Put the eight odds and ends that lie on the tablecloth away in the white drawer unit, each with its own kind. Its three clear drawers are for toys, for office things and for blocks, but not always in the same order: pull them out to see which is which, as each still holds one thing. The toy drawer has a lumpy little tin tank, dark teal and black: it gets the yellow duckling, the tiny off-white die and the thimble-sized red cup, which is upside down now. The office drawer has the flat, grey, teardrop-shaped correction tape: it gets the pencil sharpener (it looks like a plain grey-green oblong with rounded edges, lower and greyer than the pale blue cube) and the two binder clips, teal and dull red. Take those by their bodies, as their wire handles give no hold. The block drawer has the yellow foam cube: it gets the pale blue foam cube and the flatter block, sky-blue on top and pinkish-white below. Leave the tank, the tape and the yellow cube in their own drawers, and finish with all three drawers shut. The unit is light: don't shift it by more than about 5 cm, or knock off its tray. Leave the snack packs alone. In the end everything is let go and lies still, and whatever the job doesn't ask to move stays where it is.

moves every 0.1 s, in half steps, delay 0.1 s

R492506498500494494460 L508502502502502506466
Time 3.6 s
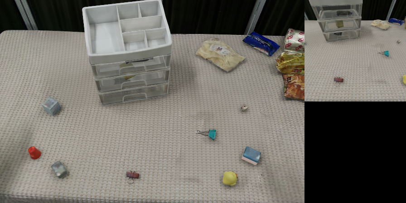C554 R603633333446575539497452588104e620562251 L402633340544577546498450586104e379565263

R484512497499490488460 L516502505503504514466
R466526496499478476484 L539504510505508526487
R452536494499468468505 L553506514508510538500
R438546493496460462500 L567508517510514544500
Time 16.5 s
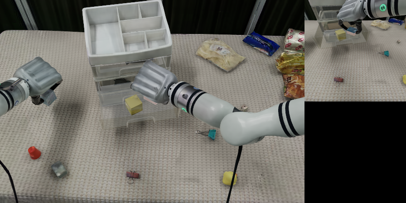C554 R502653365494599510412490547039e580573305 L428657369488599507549500587030e394559296

hold
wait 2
R500500500500500500522 L510488494504498500500
R500500500500500500522 L519478487506496502500
R500488498500500500513 L543458474510494500500
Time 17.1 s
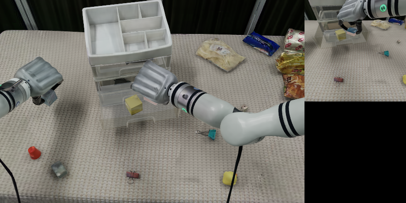C554 R502653364494599510412490547049e580572305 L431655367487599509549498587030e394559297

R500474496500500500505 L558440465514492497500
R506442492500502504500 L578430458518498495500
R511418483500502508500 L586426460520504493500
R533418480503504514500 L597434465518512491500
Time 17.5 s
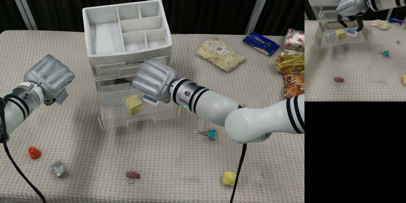C554 R503643361492599509413488547050e585567303 L445642359489597520548488587030e397560299

R553432478505504516500 L599442475518518491500
R587472484511502512500 L606464493514518497500
R608498491516500507500 L609480509510514500500e568526551
R620532490518496497500 L599510523504510502500e578530550
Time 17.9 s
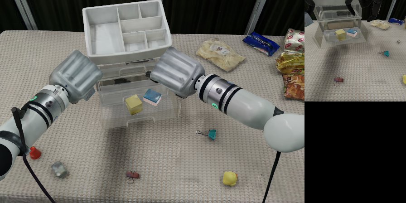C554 R517635357481597515415476548050e598564295 L467634357494595530558478579030e403566303

R618544489518492493500 L580532532504506506500
R599566475509480484500 L549554524
R583580466505472474500 L527564515
R556588459499466468500 L506560510
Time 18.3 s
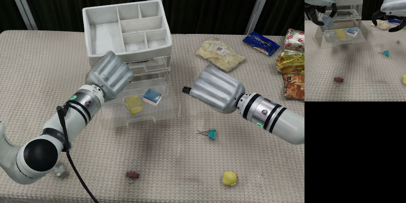C554 R538648353488597519409482536051e605567288 L478643362493594532560478577030e415573309

R538588458493466468500 L498550506
R521564469493472476500 L496532502
R515544481495482484500 L496518500
R508518494500490494500 L498506502
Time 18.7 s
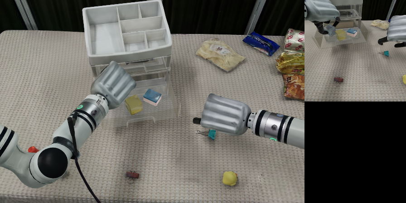C554 R544662346501599513402499519051e602567291 L479650363493594532560478577030e417579308

R502506498 L498504502
hold
hold
hold
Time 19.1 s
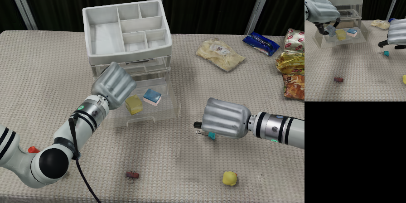C554 R544663346502599513402499518051e601567292 L479651363493594532560478577030e417579308

hold
L498500500500502500524
L498500500500502500524
L496500500500500502513
L500500500500500500505
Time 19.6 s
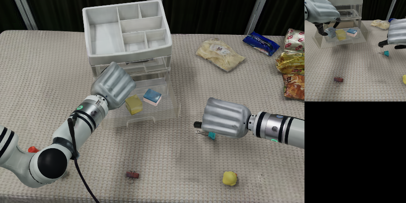C554 R544663346502599514402499518051e601567292 L478651363493594532561479576042e416579308

hold
hold
hold
L500486498
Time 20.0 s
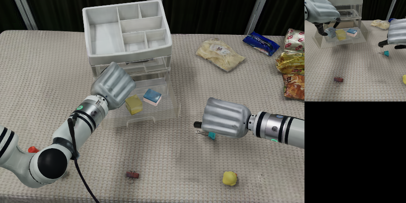C554 R544663346502599514402499518051e601567292 L478651363493594532561478576042e416578308

L500472496
L502456496504502506500
L504448492509506512500
L509456488515514521500
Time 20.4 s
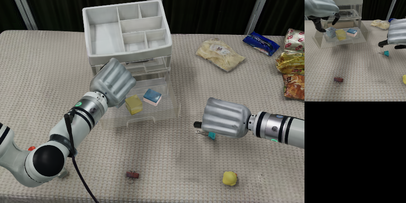C554 R544663346502599514402499518051e601567292 L479643361489593535564479574042e417575309

L509470488521518529500
L513488485526522537500
L515498485530524541500
L515500479530526541500
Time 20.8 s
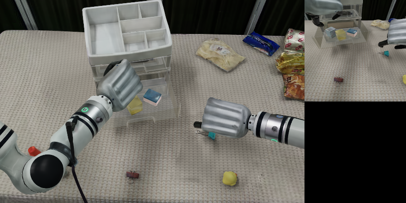C554 R544663346502599514402499518051e601567292 L480640359475582551577484562042e421574311

L515498475530526539500
L516494465530528539500
L518492455530528539500
L520492447530528537500
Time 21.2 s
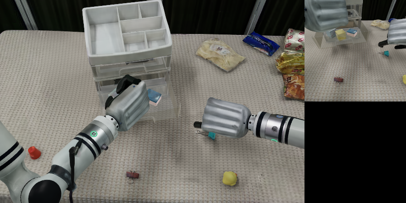C554 R544663346502599514402499518051e601567292 L483638353465556576591500542042e428578312

L521492445528530537500
L518496449528530539500
L514500455528528539500
L510510465528526541500
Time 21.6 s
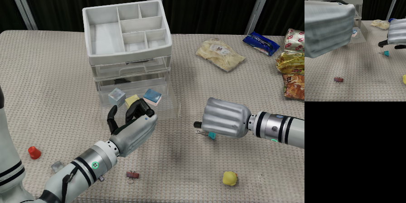C554 R544663346502599514402499518051e601567292 L487637343471528591595520524042e434582312

L507514476528526541500
L505520480526526543500
L505520482526526543500
L505520482524524541500
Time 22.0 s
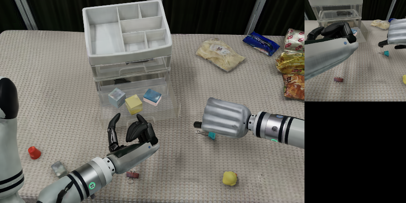C554 R544663346502599514402499518051e601567292 L488640338484502599588545513042e439583312

L503520484524522537500
L501516488517516525500
L500510492511510518500
L502504496504504508500
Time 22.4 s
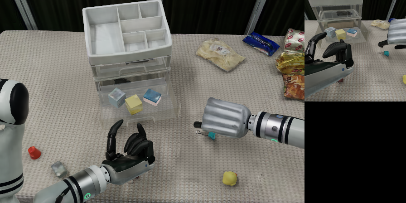C554 R544663346502599514402499518051e601567292 L489643336497486599579560511042e442584312

Le490500500
Le488500501
hold
hold
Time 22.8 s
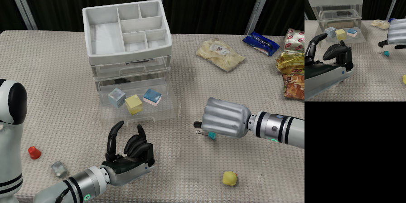C554 R544663346502599514402499518051e601568292 L489643336498486599579561510042e442584312

hold
R500516500500500500483 L498500508500496500524
R500532500500500500483 L497500514500492500524
R500546496500500500491 L495500526500488500514
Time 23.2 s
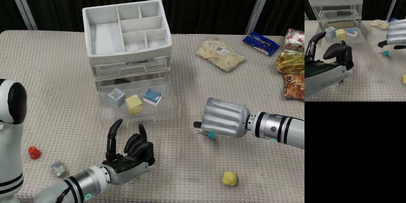C554 R544666347502599514402499518038e600571292 L488643337495487599579561512062e442583312

R500552496 L495500532500484500505
R500540494 L494498544500478500500
R500524494 L494498550500476500500
R500508498 L493498564502472500500
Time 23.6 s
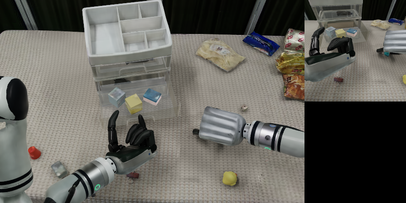C554 R544673346502599514402499518038e598577291 L487643345481487597576561523063e442583312

L491498572502466500500e502496502
L491498574500464500500e506496502
L491500574498464498500
L493500562500474500500
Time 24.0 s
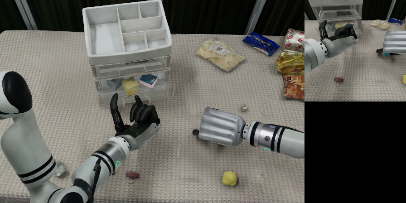C554 R544673346502599514402499518038e597578291 L486643358461486591569561539063e444582312

L494500548500482500500
L496500534500490500500
L495500528
L497500522500498500500
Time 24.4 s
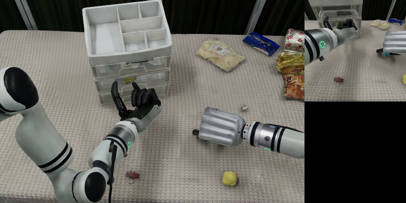C554 R544673346502599514402499518038e597578291 L484643367451486586565561546063e446581313

L497500518
L498500510
L500498504
L502498492
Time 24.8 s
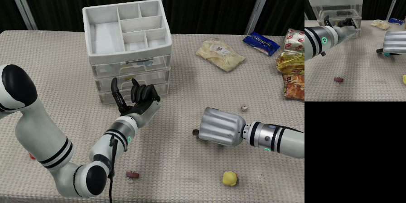C554 R544673346502599514402499518038e597578291 L484643370451486586564561546063e446580313

L501498484
L505494470500504500500
L506486464500508500500
L503466476
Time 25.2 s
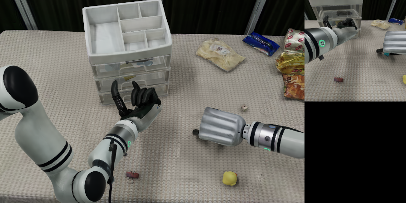C554 R544673346502599514402499518038e597578291 L485642364453486587565561545063e445579313

L500448490
L500450500
L500464500
L498482500
